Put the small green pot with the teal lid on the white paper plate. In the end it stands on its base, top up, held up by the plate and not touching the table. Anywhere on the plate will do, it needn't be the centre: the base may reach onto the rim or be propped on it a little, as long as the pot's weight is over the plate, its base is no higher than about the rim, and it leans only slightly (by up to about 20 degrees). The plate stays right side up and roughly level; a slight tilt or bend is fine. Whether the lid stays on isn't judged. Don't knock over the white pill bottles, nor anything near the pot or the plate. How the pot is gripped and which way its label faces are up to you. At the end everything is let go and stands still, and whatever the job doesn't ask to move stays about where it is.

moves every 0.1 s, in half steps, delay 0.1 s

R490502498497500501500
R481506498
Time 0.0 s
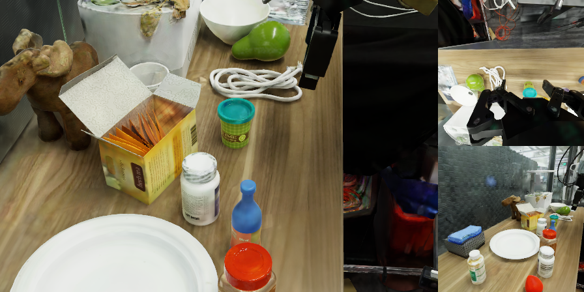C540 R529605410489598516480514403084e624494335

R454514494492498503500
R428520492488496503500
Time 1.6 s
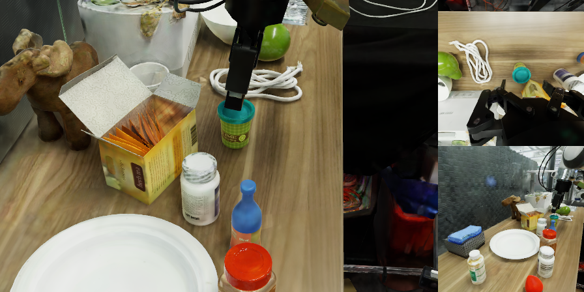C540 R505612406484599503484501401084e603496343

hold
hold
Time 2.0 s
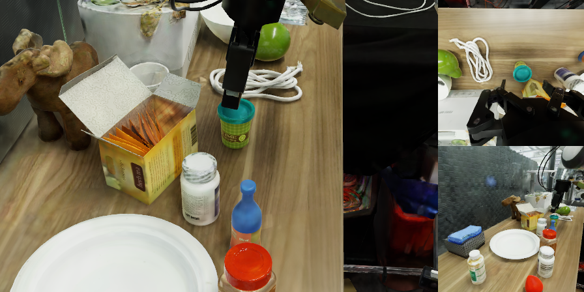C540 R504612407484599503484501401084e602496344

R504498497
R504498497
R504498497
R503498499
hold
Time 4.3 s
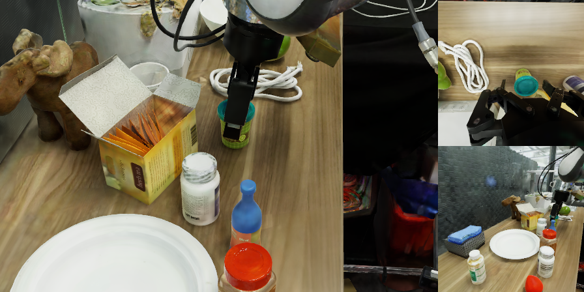C540 R505625407485599503484500401084e595498346

hold
hold
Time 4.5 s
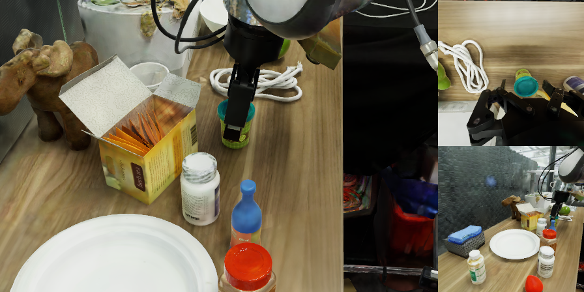C540 R505625407485599503484500401084e595498346

hold
hold
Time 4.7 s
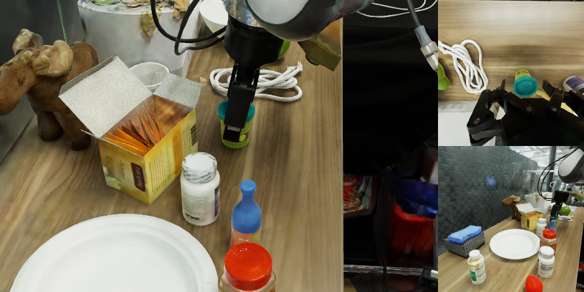C540 R505625407485599503484500401084e595498346

hold
R499498502498500499460
R499498502498500499460
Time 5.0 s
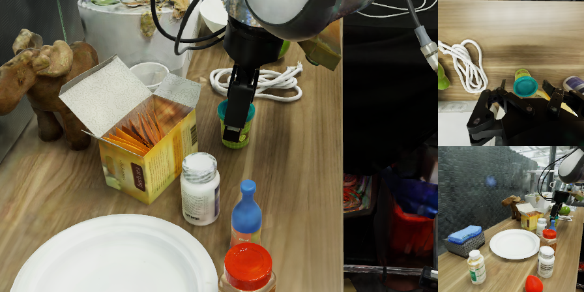C540 R505625407484599503484500401082e595498346

R499498502498500499460
R501498503500500500460
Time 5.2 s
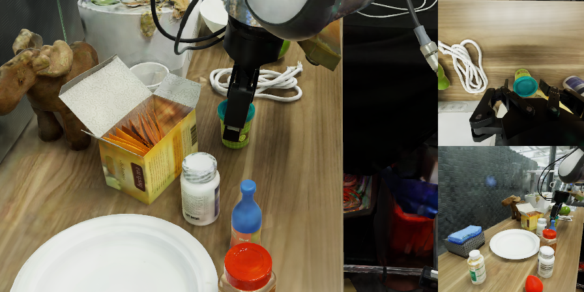C540 R505625406484599503484500401063e595498346

R501498503500500500460
R501498503500500500460
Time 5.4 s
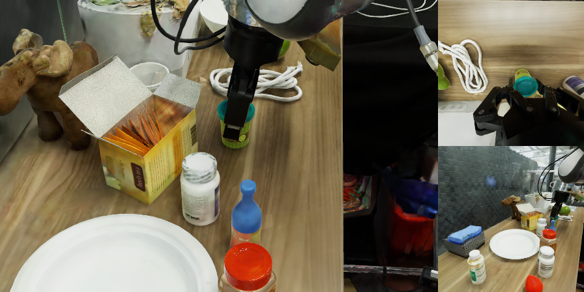C540 R505625406484599503484500401053e595498346

R501498503500500500460
R502498501500500500460
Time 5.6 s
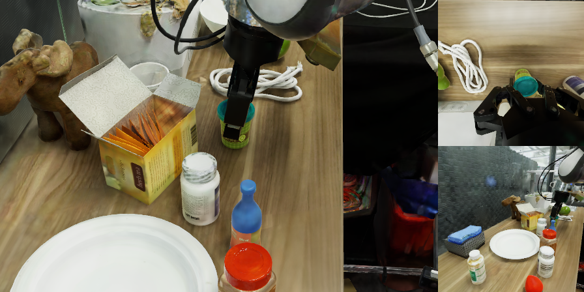C540 R505625407484599503484500401052e595498346

R500486500500500500460
R500474500
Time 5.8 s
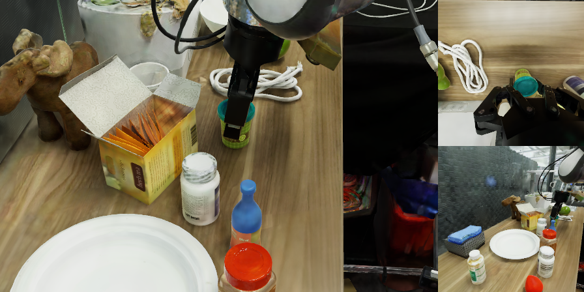C540 R505625407484599503484500401052e595498346

R500442500
R504412497
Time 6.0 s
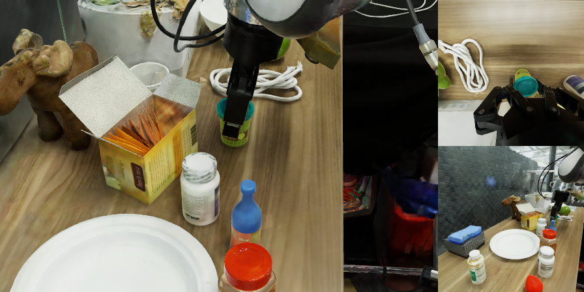C540 R504624407484599503484500401052e596498346

R501374483
R499346471
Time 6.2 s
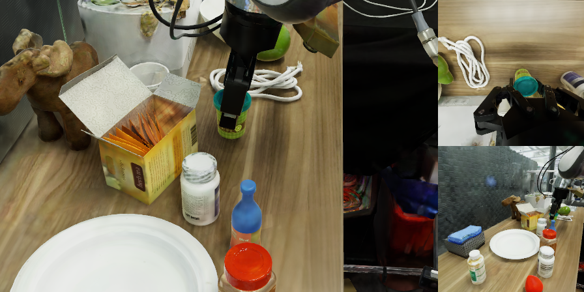C540 R503617407483599502485499401052e599497345

R483352434
R469370401
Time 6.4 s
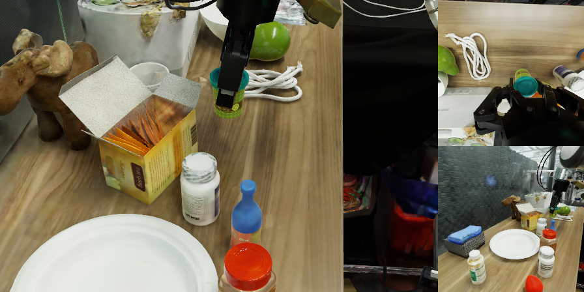C540 R501606405482598501486499401052e604495343

R454416369503504495490
R444456352503504495490
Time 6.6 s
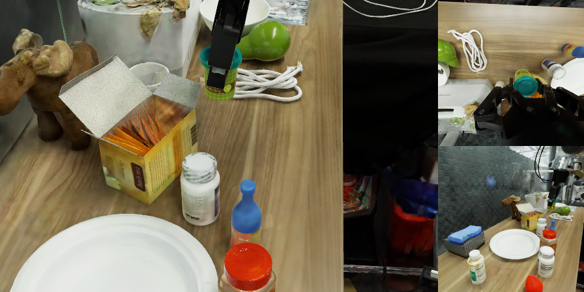C540 R499599398482598501486499401052e607495341

R440484347503506493490
R438498351503506493490
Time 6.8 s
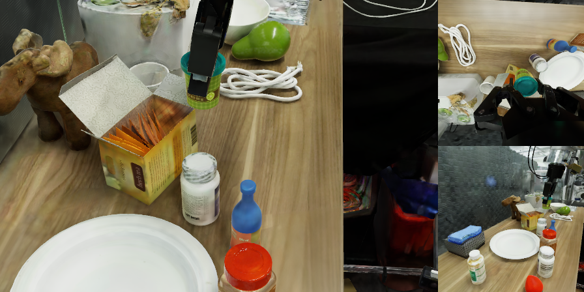C540 R492595383482598500487498401052e609494338

R436500355503506493490
R432500359503506495490
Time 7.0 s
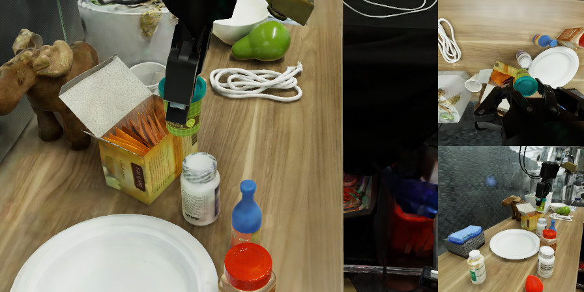C540 R488595374482598500487498401052e608494337

R429514364504506495490
R428526368505508494490
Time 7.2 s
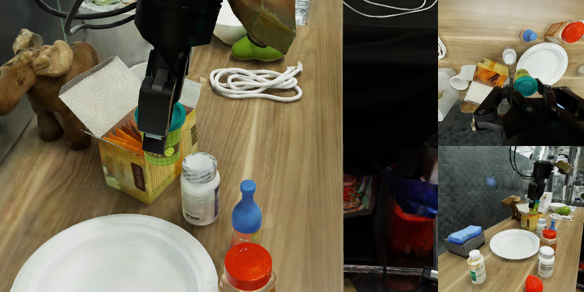C540 R483595362482598500488497401052e606494336

R438556393505508494490
R444578418506508496490
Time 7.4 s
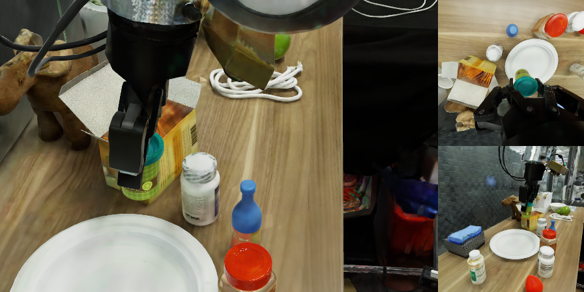C540 R478597348484599499487497401052e601495335

R458588453505506498490
R467590480506506501490
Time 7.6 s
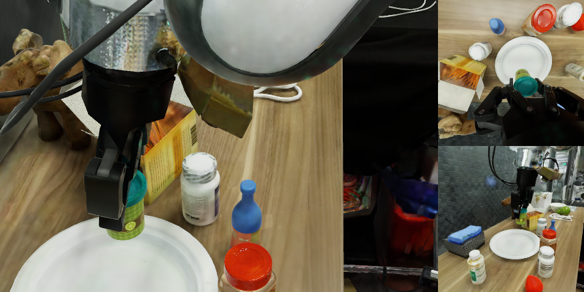C540 R476602344485599499487497401052e597496334

R478570496506506501490
R486552502506506501490
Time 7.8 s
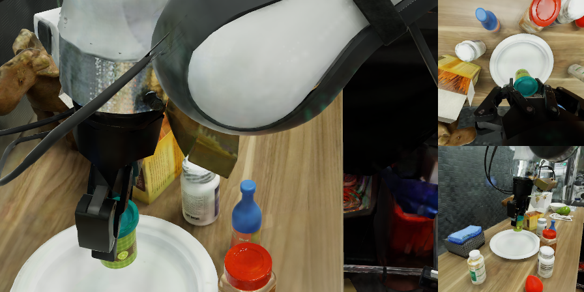C540 R474609342485599499487497401052e593498335

R490528502506506501490
R493510501507506503490
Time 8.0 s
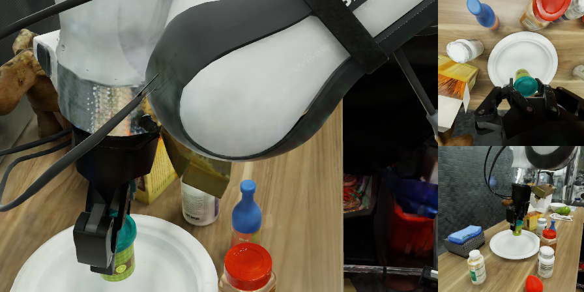C540 R473613342486599499486497401052e590499335

R495500502507504503490
R495498502507504503490
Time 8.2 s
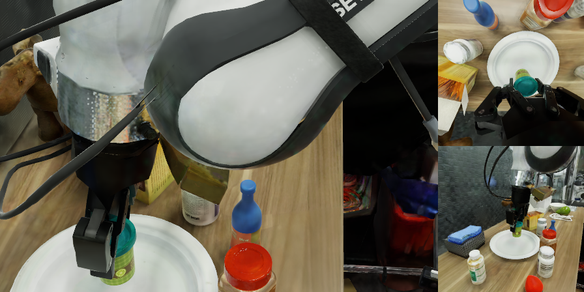C540 R473614342486599499486497401052e589499335

R497498501505504503490
R497498501505504503490
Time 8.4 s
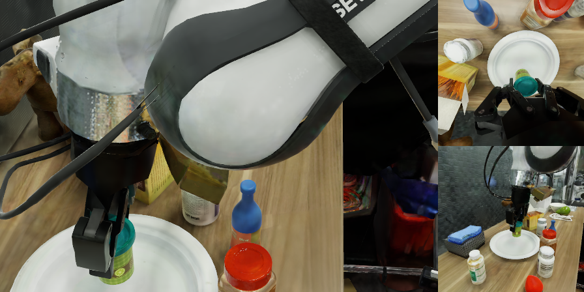C540 R473614342485599500486498401052e589499335

R498498499505504503490
hold
